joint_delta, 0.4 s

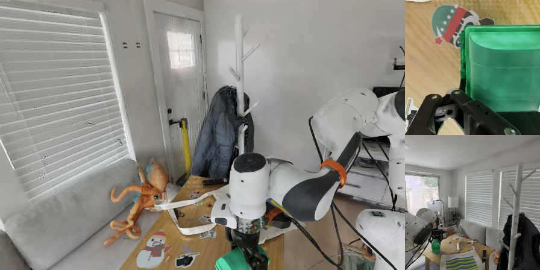R joints 96 -39 -62 -141 -40 115 -2, 387 203 71, 3 -1 -100, -87 49 -3, 78. Camera 262 575 629, 50 -79 -37, -86 -51 -6

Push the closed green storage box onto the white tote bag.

R489490517512525470492459
